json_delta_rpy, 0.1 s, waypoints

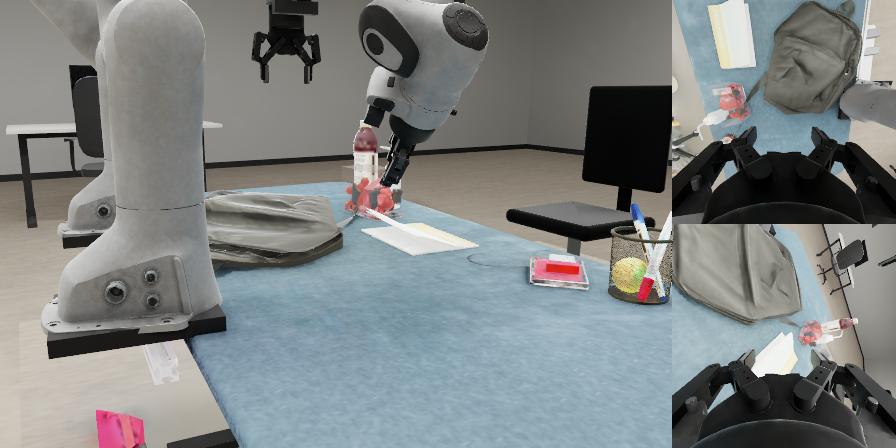R 411 -93 169, 7 77 -63, 46 54 71, 85. L 328 245 312, -2 1 -100, -100 4 2, 85. Camera -79 -1042 298, 37 90 -22, 93 -38 0

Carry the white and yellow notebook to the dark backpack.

{"right": {"position": {"x": 16.9, "y": 45.5, "z": -47.0}, "rotation": {"roll": 5.0, "pitch": 10.0, "yaw": -21.6}}}
